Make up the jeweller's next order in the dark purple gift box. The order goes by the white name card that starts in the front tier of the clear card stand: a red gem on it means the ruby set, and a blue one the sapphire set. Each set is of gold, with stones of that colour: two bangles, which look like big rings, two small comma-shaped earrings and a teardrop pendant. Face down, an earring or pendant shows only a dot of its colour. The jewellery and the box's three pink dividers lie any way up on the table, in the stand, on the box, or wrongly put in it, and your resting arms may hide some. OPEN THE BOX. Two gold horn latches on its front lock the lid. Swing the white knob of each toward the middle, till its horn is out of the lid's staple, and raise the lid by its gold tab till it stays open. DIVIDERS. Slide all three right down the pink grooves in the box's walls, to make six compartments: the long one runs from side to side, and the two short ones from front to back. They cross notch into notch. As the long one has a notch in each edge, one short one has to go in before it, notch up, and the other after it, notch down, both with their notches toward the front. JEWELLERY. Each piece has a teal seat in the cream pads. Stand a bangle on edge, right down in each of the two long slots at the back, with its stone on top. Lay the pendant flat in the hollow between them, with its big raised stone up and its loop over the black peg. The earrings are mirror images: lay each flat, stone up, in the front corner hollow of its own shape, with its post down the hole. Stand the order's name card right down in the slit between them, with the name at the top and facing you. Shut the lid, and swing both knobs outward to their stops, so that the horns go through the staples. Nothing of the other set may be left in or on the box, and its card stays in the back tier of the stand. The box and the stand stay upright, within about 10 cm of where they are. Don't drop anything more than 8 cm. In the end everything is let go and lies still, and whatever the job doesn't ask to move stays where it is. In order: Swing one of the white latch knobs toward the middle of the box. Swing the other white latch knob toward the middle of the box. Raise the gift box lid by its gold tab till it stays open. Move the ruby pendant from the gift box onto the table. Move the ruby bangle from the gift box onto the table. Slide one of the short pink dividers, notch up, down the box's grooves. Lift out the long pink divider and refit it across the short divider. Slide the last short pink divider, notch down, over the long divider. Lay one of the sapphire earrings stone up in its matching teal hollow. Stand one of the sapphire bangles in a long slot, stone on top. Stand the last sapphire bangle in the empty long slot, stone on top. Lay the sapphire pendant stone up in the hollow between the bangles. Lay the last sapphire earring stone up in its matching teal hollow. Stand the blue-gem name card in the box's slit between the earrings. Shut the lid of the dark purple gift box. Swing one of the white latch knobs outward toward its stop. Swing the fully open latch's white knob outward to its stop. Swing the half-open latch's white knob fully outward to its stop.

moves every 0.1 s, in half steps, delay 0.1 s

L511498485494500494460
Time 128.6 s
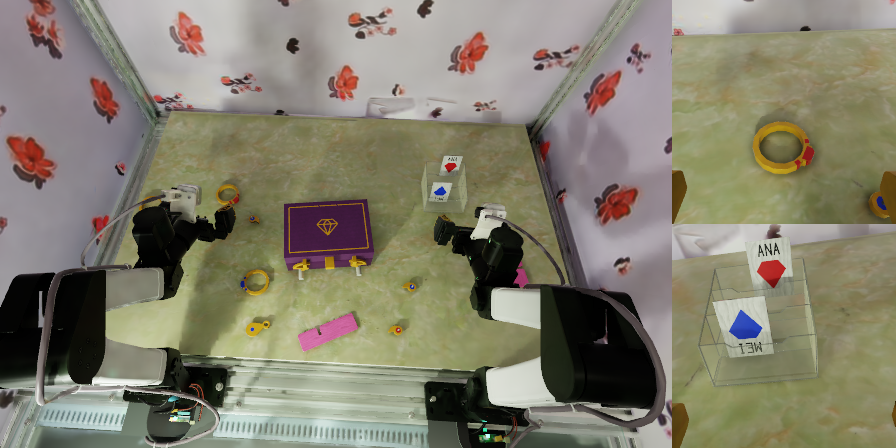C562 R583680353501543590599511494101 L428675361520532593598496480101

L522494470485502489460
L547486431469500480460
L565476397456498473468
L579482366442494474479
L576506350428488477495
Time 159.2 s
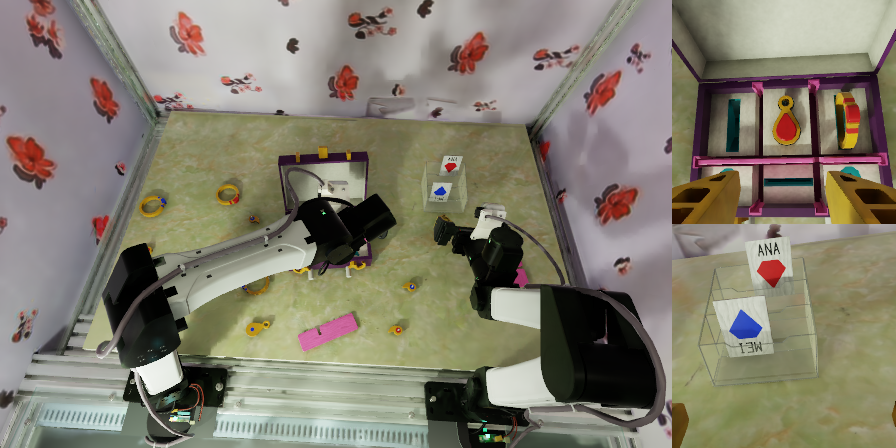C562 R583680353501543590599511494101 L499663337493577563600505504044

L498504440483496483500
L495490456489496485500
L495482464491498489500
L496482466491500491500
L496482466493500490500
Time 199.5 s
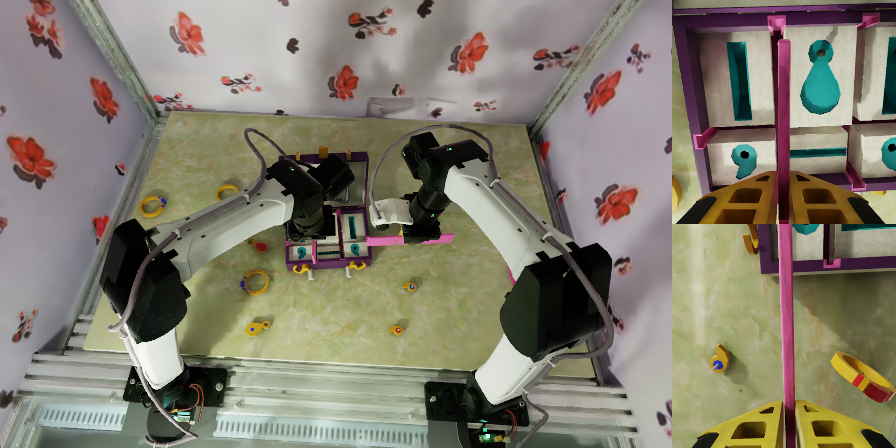C562 R537672335490599495497505600004 L490674340504597524600495504005

R525464486506498496497 L498524530515494507496
R525468488506500496497 L498518528513496507496
R520478493 L498518526511496509496
R512492497 L496518524511498509496
L496518524511498509496
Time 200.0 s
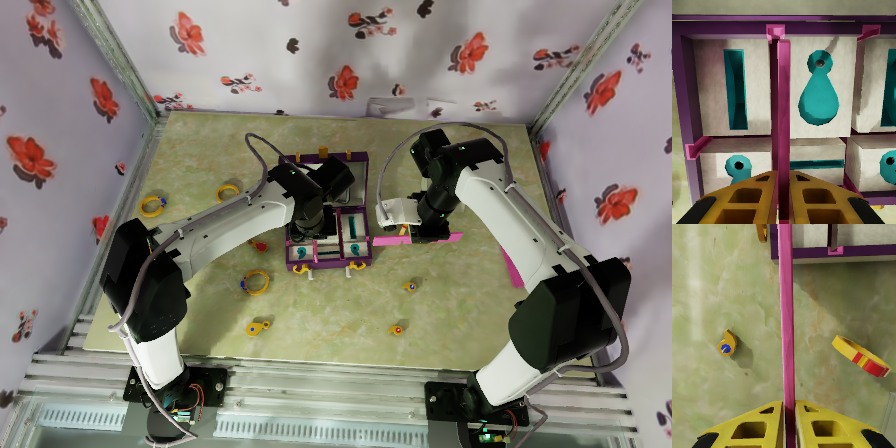C562 R540667334492600498496502600004 L491675342504596527600494506005

L497514520509498507496
R498500504 L497510514506498506496
R498502504 L497504508504500504496
R498500504
R498500504
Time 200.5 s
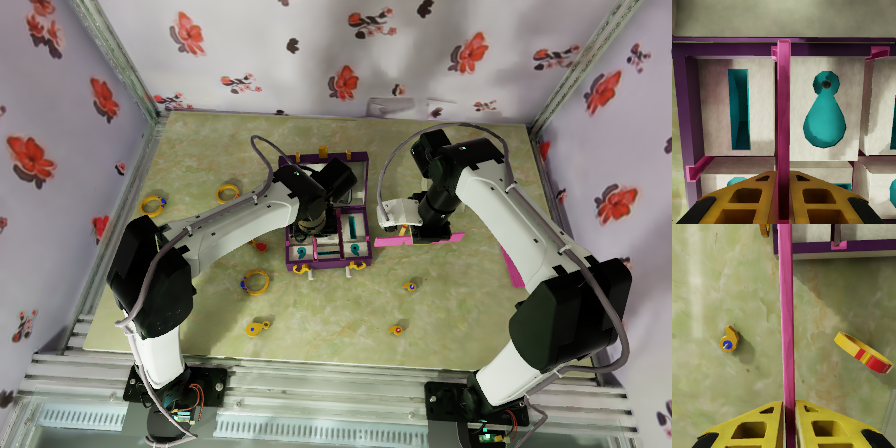C562 R541667333493600497496502600004 L490677345501595531600497507005

R498500504
R498500504
R498500504
R498500504
R498500504
R498500504
R498500504
R498500504
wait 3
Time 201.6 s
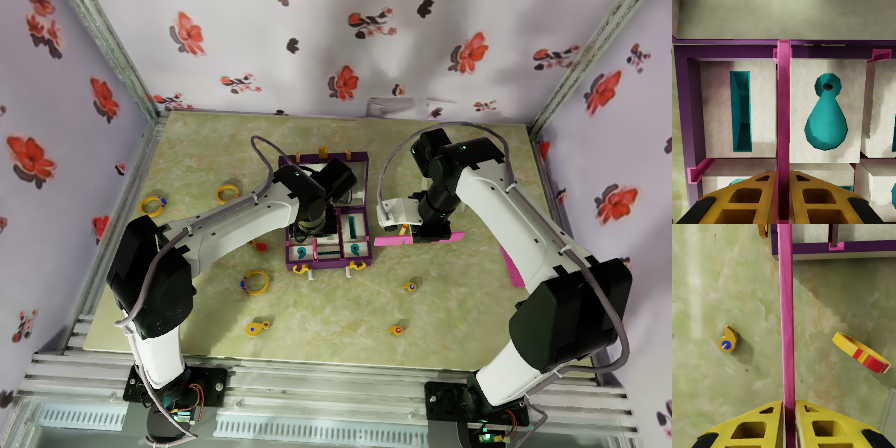C562 R540667334492600498496502600004 L490677345500595531600497507005

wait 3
L500502498
L502504500
L502506502
L502506504500500502496
L502506504
L502506504
L502504504
L502504504
